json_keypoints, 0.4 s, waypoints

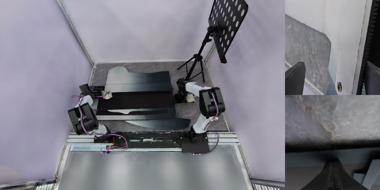R 269 -199 21, -7 7 -99, -100 -4 7, 0. L 361 377 98, 70 -42 -57, -67 -11 -74, 54. Camera -174 23 944, 50 3 -87, 1 -100 -3
{"right": {"points": [278.1, -207.5, 140.3, 279.3, -198.7, 20.2, 259.4, -199.5, 21.6]}, "left": {"points": [276.9, 427.3, 166.6, 336.6, 372.7, 70.4, 386.1, 380.7, 125.4]}}

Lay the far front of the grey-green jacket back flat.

{"right": {"points": [277.5, -208.1, 128.3, 277.3, -200.5, 8.1, 257.4, -201.5, 9.8]}, "left": {"points": [251.4, 426.6, 144.7, 331.8, 386.5, 56.9, 369.2, 390.2, 120.6]}}
